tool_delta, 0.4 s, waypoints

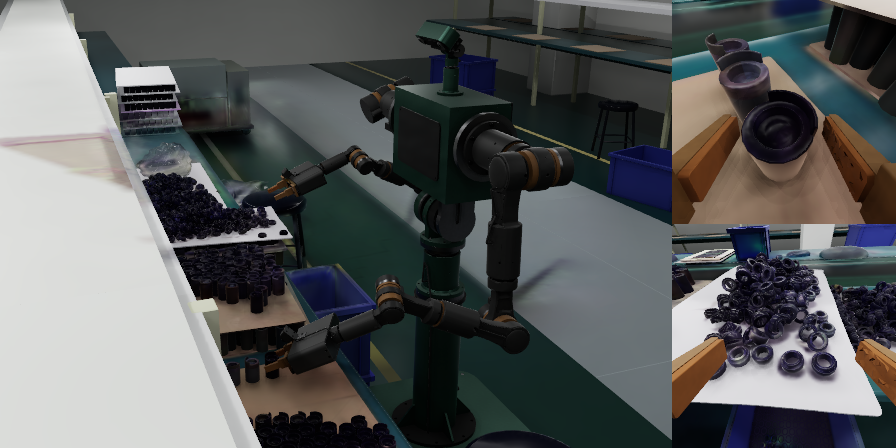R -186 716 2234, -87 36 -33, -34 3 94, 72. L -132 825 1418, -88 47 12, 14 1 99, 45. Camera 802, 0 34 94, 100 0 0

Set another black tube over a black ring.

R500500500500500500500 L546509458494500503501
